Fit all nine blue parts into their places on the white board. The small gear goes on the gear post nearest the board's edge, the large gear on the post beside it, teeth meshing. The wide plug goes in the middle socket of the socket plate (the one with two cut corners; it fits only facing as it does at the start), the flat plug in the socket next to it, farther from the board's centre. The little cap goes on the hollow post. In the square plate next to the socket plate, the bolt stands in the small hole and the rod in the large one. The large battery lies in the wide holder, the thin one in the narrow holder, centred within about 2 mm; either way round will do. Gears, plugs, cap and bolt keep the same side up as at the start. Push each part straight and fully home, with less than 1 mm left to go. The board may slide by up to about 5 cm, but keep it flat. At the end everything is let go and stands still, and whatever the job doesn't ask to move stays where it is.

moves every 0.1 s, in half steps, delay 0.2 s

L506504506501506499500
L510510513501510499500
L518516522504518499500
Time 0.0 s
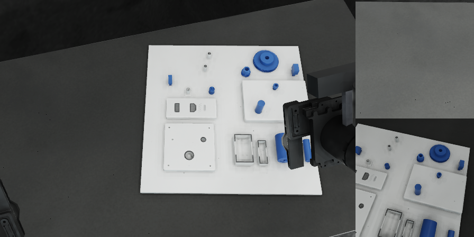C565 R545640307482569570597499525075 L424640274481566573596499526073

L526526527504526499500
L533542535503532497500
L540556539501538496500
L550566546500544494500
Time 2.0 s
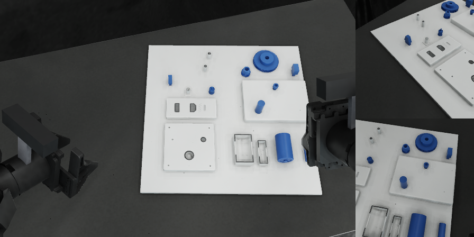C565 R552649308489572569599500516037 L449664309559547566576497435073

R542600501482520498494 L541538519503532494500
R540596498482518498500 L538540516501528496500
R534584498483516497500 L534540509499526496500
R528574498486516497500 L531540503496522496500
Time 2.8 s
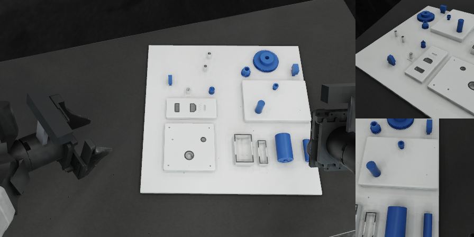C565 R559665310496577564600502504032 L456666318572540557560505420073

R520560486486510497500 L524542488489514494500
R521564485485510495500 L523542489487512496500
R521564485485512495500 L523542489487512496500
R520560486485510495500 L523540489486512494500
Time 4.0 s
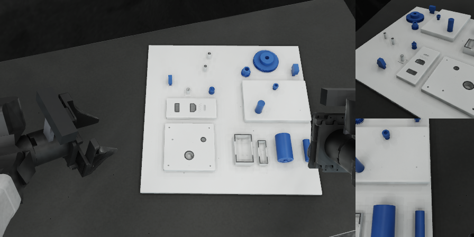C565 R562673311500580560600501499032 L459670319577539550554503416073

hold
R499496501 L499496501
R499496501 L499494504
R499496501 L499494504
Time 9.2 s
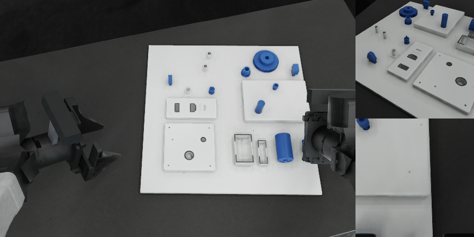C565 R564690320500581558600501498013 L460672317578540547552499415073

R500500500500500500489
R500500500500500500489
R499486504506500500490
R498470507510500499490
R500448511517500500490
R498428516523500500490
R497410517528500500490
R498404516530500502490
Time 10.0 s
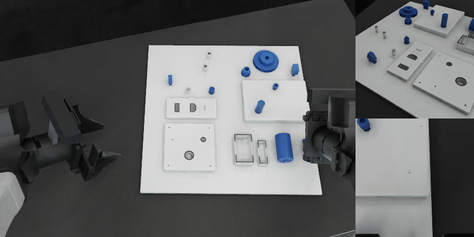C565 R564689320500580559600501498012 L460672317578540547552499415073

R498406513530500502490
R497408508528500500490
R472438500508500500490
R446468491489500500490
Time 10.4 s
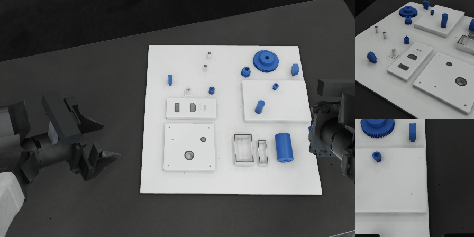C565 R564677323500572569600502499012 L460672317578540547552499415073

R434494481473500501490
R438524465462504501490
R457546453453510498490
R464552446452512496490
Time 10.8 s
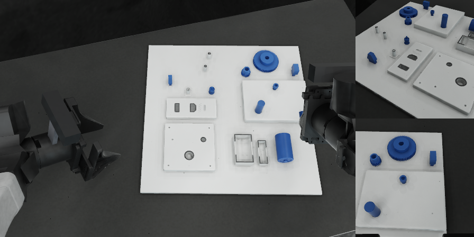C565 R555668326495570571600503504012 L460672317578540548552499415073

R460550447452512494490
R453548451453510495490
R467538457463510494490
R481540460475510494490
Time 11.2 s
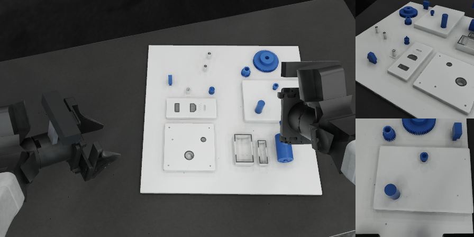C565 R546674323496583556600503503012 L460672317578540548552499415073

R489538463483512494490
R495530474489510494490
R495536477490508496490
R496540479490508496490
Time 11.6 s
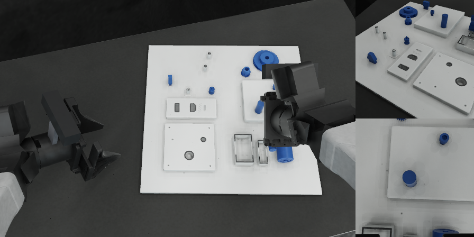C565 R541678321496587548600503502012 L460672317578540548552499415073

R498538480493508496490
R499538482494508494490
R500538483496508496490
R503540483496508496490
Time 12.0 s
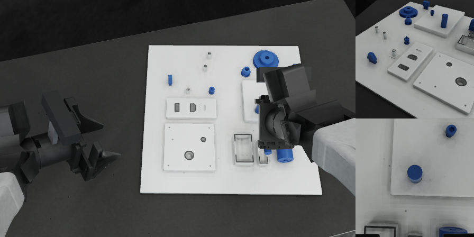C565 R539680320497589546600502502012 L460672317578540548552499415073

R506540483496508496490
R506540483496506496490
R505536485496506496490
R505532485496506496490
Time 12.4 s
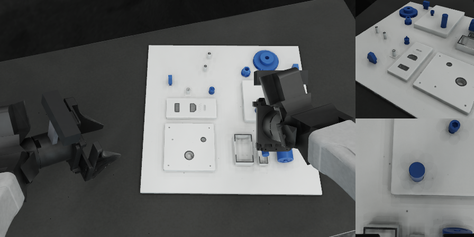C565 R539683320497589546600502501012 L460672317578540548552499415073

R505528485496506496490
R505526482496506496490
R506526480496506496490
R506526480496506496490
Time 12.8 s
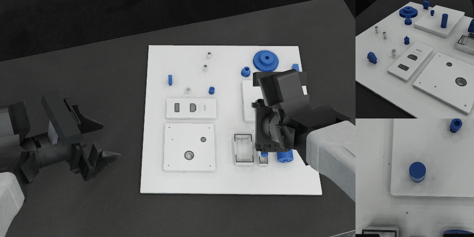C565 R538684321497588546600502501012 L460672317578540548552499415073

R506524480496506496490
R505518485496504496490
R504510493
R504504499
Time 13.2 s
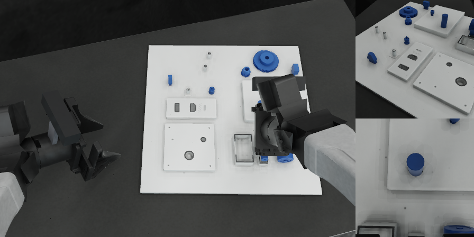C565 R539686319499589545600501500012 L460672317578540548552499415073

R501502499
hold
hold
hold
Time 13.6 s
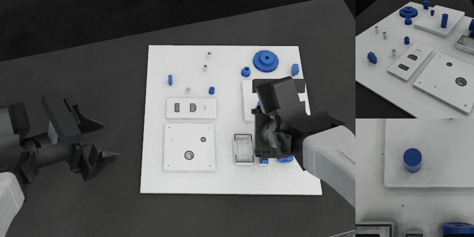C565 R539687318500589545600500499012 L460672317578540548552499415073

R503502503499502501490
R504504507496502501490
R503502509
R500498511
R500492514
R501492516
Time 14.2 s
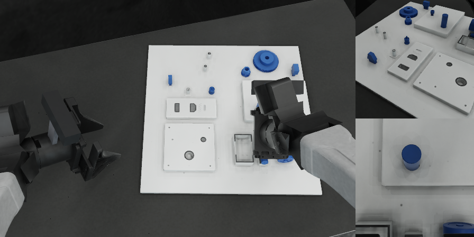C565 R539689318501590544600500499012 L460672317578540548552499415073

R500492514504500501490
R500494514508500503490
R500494514513500502490
R500496514517500503490
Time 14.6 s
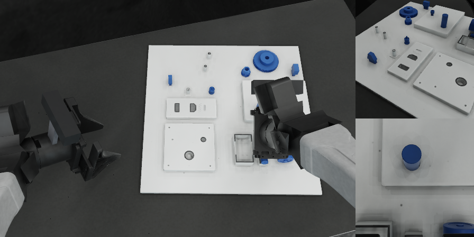C565 R539689318501590543600499499011 L460672317578540548552499415073

R500498514521500502490
R501498513523502500490
R501500513523502500490
R503502511523502500490
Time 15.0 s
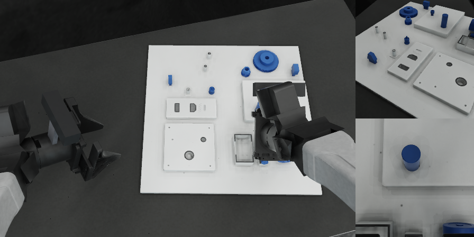C565 R539689318500588548600501498011 L460672317578540548552499415073

R503502511517502500490
R503502511511502500490
R503504511507500499490
R501502510506500500490
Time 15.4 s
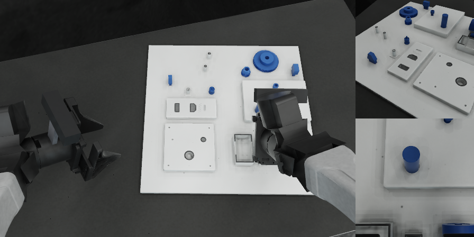C565 R539689318501584555600500498011 L460672317578540548552499415073

R501504510507500502490
R501502510507500502490
R501504510
R498504510
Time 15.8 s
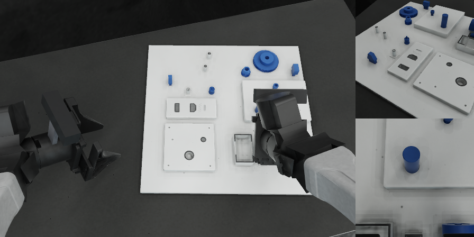C565 R539689318501583555600500498011 L460672317578540548552499415073

R500504511
R501504510
R501504510
R498502510
R498504510
R500500506503500500520
R500496503503500500520
R500482506507500502519
R498468507508500503500
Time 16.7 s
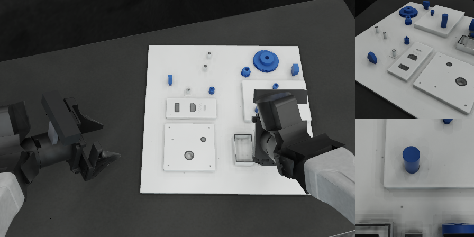C565 R539689318501583556600500498022 L460672317578540548552499415073

R498446510514500506500
R497426514521500507500
R497406514525500509500
R497398514530500510500
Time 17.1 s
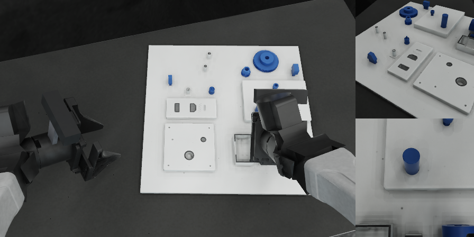C565 R539688318501582557600501498031 L460672317578540548552499415073

R500404511527500510500
R500414508522500509500
R517442486511500503514
R533462468503498500514
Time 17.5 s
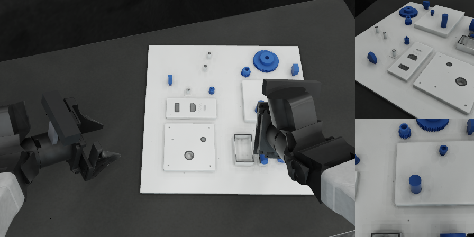C565 R539676320497575566600505498031 L460672317578540548552499415073

R533476465499498499506
R539490460492498494509
R535498455487494493512
R533502451485492493505
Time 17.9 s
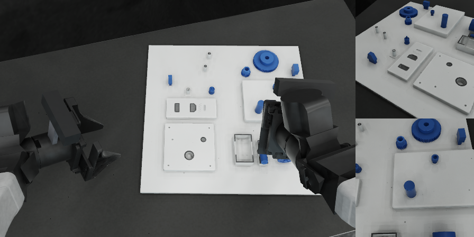C565 R541671319498572570600507497047 L460672317578540548552499415073

R532500452486492494500
R523494461489492494500
R519496465490492496500
R518496466492492497500
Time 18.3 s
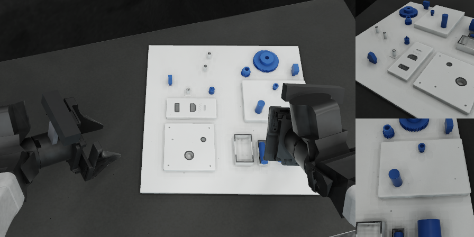C565 R546672315501575566600503495054 L460672317578540548552499415073

R519498468492492497500
R520496469492492497500
R519494471492492497500
R513492473493492498500
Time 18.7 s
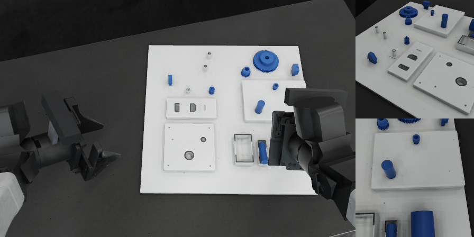C565 R548674313502577564600501496054 L460672317578540548552499415073

R509492475494492500500
R506490477497492500500
R505490479497492500500
R505488482497492500500
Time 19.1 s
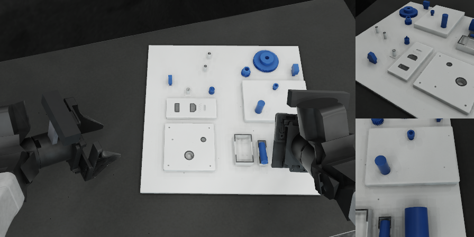C565 R549674312503578563600500495054 L460672317578540548552499415073

R503486483497492500500
R503488486497494500500
R502494490
R500500494
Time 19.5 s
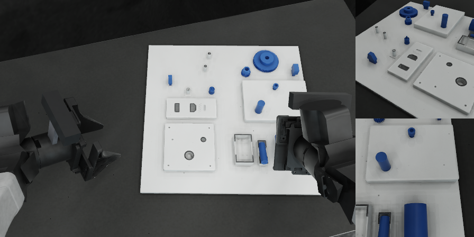C565 R550673310502578562600500497054 L460672317578540548552499415073

hold
hold
R500496503
R500496506
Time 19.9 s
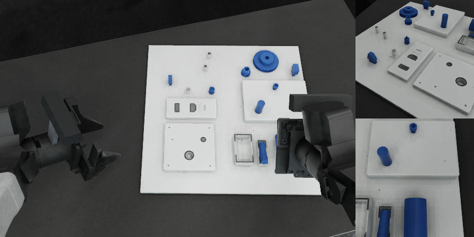C565 R550673309501579561600500499054 L460672317578540548552499415073

R500496506
R500496506
R499496504
R499496504
R499496504
R500502514
R500510523
R499520537
R498528549
R498534561506498503500
R495530564508498503500
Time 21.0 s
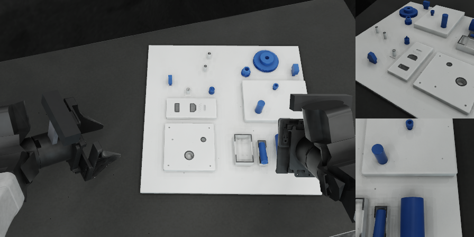C565 R551676310502581559600499498054 L460672317578540548552499415073

R493522559511498503500
R492516555513498502500
R491512551513498502500
R492510544511498503500
